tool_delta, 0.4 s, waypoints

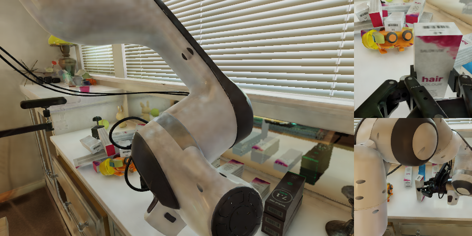R -48 285 469, -33 36 87, 94 0 35, 44. Camera 388, -1 28 96, 100 2 0

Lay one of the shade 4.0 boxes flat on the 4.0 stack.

R542524431516481463460
